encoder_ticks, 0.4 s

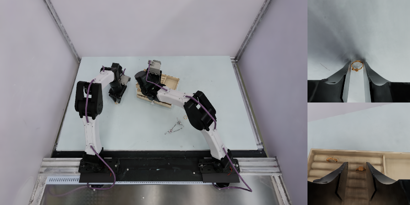R joints 47 128 99 -2 61 29, 480 9 146, 93 -28 -25, -29 -96 -1, 32. L joints -8 125 93 -53 2 16, 395 252 14, 8 -5 -100, -42 -91 1, 21. Camera -181 14 952, 51 1 -86, 0 -100 -1
2582,3505,3173,2025,2737,2373,32,1954,3476,3111,1441,2068,2235,21

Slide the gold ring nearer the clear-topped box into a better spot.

2585,3503,3184,2056,2824,2347,32,1981,3409,3047,1468,2102,2513,9
